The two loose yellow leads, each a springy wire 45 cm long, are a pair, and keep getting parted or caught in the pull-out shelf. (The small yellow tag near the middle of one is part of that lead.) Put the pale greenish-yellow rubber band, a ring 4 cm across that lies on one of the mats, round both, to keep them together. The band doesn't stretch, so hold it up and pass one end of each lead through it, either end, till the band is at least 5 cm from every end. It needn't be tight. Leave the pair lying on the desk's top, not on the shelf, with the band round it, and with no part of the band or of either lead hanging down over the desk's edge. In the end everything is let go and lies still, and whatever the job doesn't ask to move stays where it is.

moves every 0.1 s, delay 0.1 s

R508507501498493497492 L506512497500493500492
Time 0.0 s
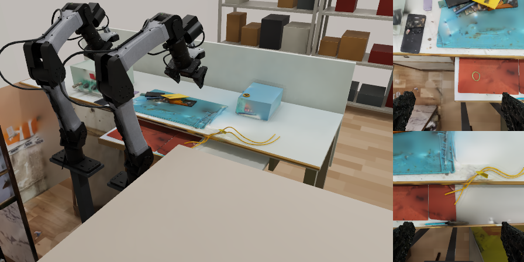C529 R492609523522589539585502448094 L408606573523588542587500451094

R517513503495485495492 L512525494500485500492
R525519505493479492488 L516532492501478499487
R527521508493475491492 L514527495505473498491
R526521510494472491488 L512522499508469497487
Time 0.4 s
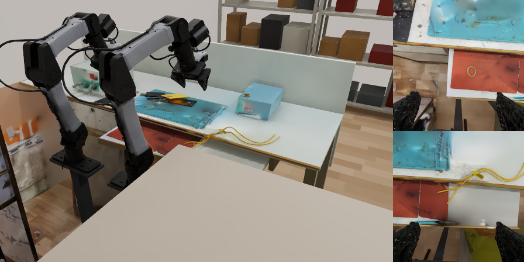C529 R497613522522591536590495457081 L413618569517591538591500458081

R525518510495470490492 L512522501509467497491
R525518511496470490489 L512523502509467497488
R524519511495470491492 L511524502509466497492
R524519511495470491488 L511525502508466497487
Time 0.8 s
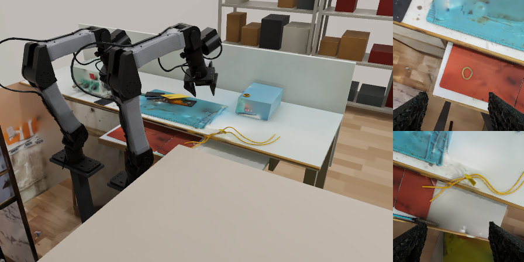C529 R506620523521592533597485482066 L419629565506591542598502481065

R525519511495470491492 L512528502507466498491
R525519511495470491488 L513532501506466499487
R525519510495470492492 L512533499506467499491
R524520511495470492488 L512532498507467499487
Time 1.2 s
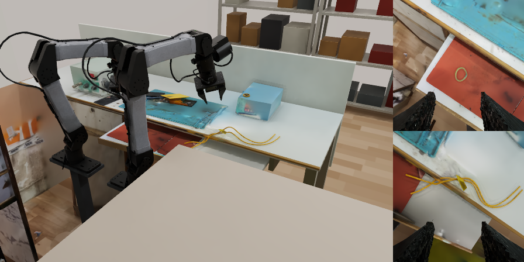C529 R514627525520593531597476509051 L424640562494590543600503508049

R525519510495470491492 L511532497507468499491
R525516511496470491488 L510533498507468499487
R526515511496470490492 L508535499506468500491
R525516511496472491489 L500537504506476500495
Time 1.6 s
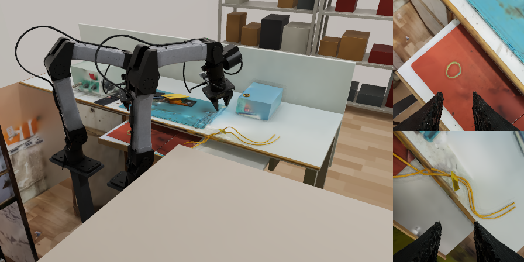C529 R522635526518594528589472537036 L430652560482589541593502536032

R523514511497475491492 L495536508505484501500
R519511510498478492500 L492531511505490501500
R515512509499484494500 L495518511505494501500
R511514508500490496500 L495508509505496501500
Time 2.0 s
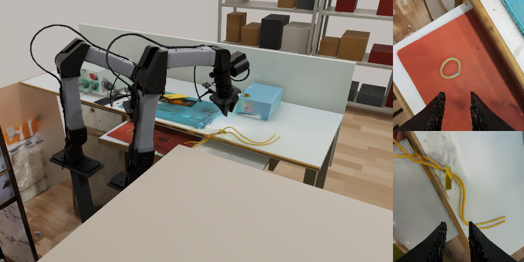C529 R528641528517594528576469557026 L431664560477589539587501549030

R508516507500494498500 L495500507504498502500
R504518505500497500500 L493499505504498503500
R503518504 L491498504503498504500
R502516504 L490498503503498505500
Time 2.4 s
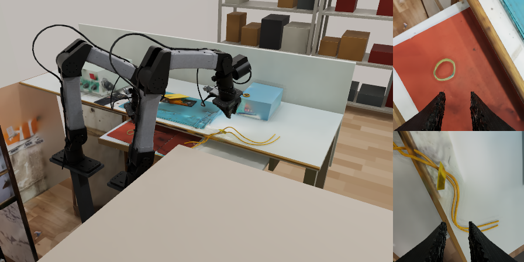C529 R531644530520594529572466561026 L432666561479589541586498550030

R502515504 L491498502502499504500
R501515503 L492499501501499504500
R500515502 L493500499500499503500
R500514502 L495500498
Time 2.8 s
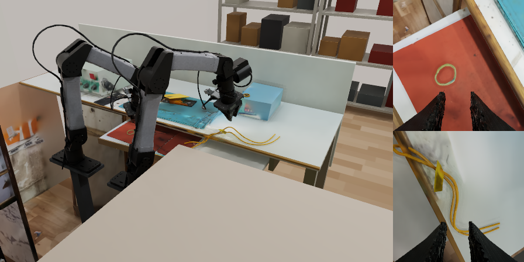C529 R532647531520593530572465561026 L431665563477587543586498551030

R499511502 L496501497
R499509501 L497501497
R498508500499498503500 L498501498
R497507500499498503500 L499501498
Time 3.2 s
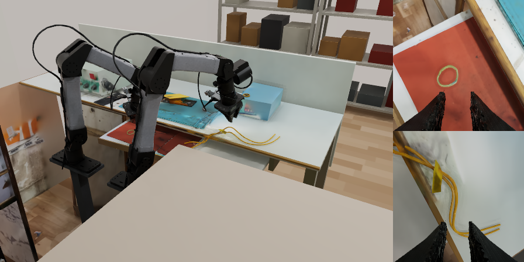C529 R533649531521593530571465561026 L430665562475587543585499552030

R497507500499498503500
R496506501499499503500
R496505500
R497503500
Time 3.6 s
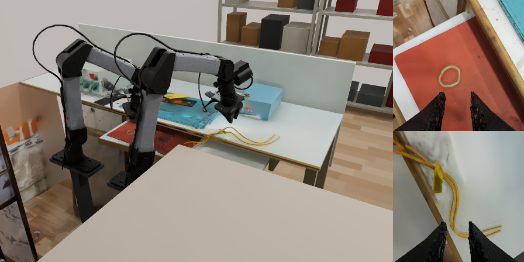C529 R533650531520594529571466562026 L429665562474587543585500552030

R497501499
R497500500
R498500501
R498499501
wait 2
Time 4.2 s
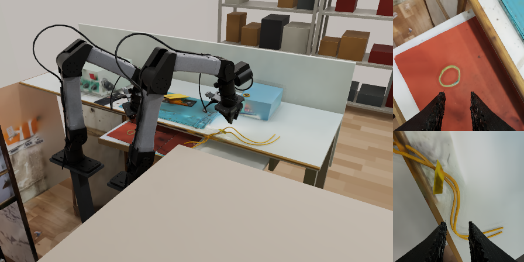C529 R533651531519594529571467562026 L429665562474587542585500552030

hold
hold
hold
hold
